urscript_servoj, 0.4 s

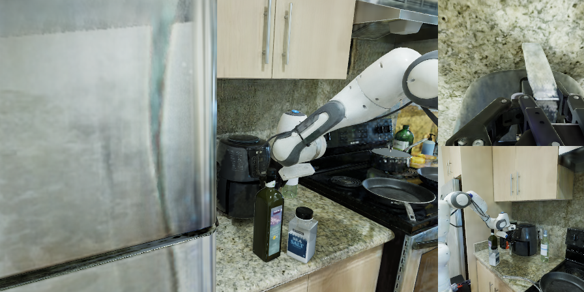R joints 8 10 0 -124 -1 151 4, 625 85 142, 27 3 -96, -7 100 1, 30. Camera -171 641 575, 89 -37 -24, -39 -92 0
servoj([0.1402, 0.1699, -0.0062, -2.1603, -0.0254, 2.6316, 0.0615])
rq_move(169)

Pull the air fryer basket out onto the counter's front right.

servoj([0.1418, 0.1263, -0.0060, -2.2043, -0.0247, 2.6024, 0.0637])
rq_move(254)
